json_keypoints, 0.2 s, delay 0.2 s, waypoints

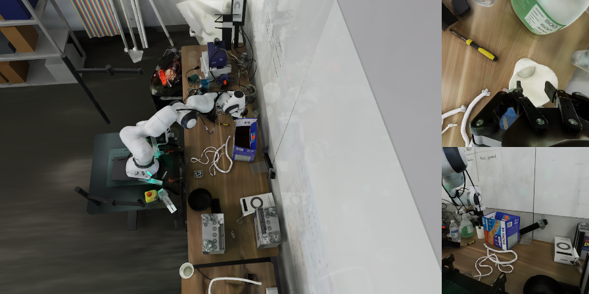R 664 415 112, 7 5 -100, 94 34 9, 49. Camera 450 -806 2053, 2 45 -89, 100 -7 -1
{"arm": {"points": [655.5, 408.6, 231.2, 631.9, 402.8, 108.7, 696.7, 426.4, 114.6]}}

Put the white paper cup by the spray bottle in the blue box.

{"arm": {"points": [655.8, 408.7, 230.9, 630.0, 401.9, 107.9, 700.5, 428.1, 114.9]}}
